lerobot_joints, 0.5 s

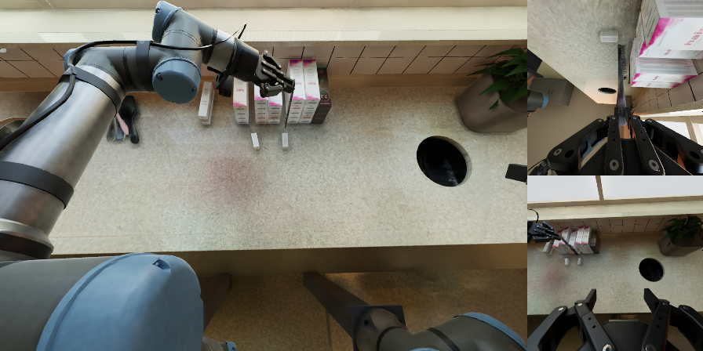R joints -74 -53 -110 -77 83 15, 374 -370 439, 52 1 -86, -1 -100 -2, 88. L joints -89 -121 -78 -79 31 -86, 678 -42 259, -4 -85 -53, 100 -1 -6, 17. Camera 289 40 728, 28 -2 -96, -2 -100 1
{"right_j1.pos": -73.6, "right_j2.pos": -53.5, "right_j3.pos": -110.4, "right_j4.pos": -77.0, "right_j5.pos": 83.3, "right_j6.pos": 15.1, "right_grip.pos": 100, "left_j1.pos": -88.6, "left_j2.pos": -120.7, "left_j3.pos": -78.1, "left_j4.pos": -79.0, "left_j5.pos": 30.9, "left_j6.pos": -85.7, "left_grip.pos": 19}

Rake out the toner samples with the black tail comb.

{"right_j1.pos": -73.6, "right_j2.pos": -53.5, "right_j3.pos": -110.4, "right_j4.pos": -77.0, "right_j5.pos": 83.3, "right_j6.pos": 15.1, "right_grip.pos": 100, "left_j1.pos": -88.5, "left_j2.pos": -119.8, "left_j3.pos": -79.6, "left_j4.pos": -75.4, "left_j5.pos": 30.3, "left_j6.pos": -123.7, "left_grip.pos": 0}
